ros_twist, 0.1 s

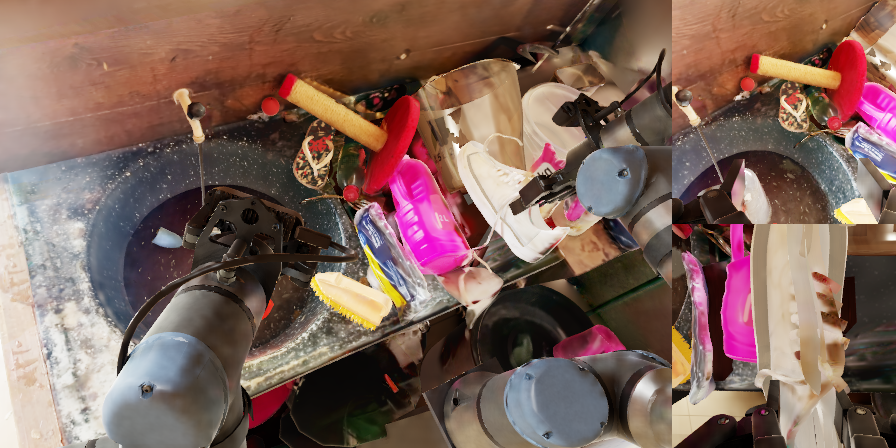R 274 -450 377, 11 22 -97, -7 -97 -23, 34. L 348 -13 466, 63 -54 -56, -65 -76 0, 77. Camera 105 131 982, 35 -37 -86, -42 -88 21

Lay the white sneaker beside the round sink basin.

right_twist: {linear: {x: -0.022, y: 0.008, z: 0.045}, angular: {x: -0.38, y: -0.03, z: -0.13}}
right_gripper: {position: 0.000}
left_twist: {linear: {x: 0.000, y: 0.000, z: 0.000}, angular: {x: 0.00, y: 0.00, z: 0.00}}
left_gripper: {position: 0.078}
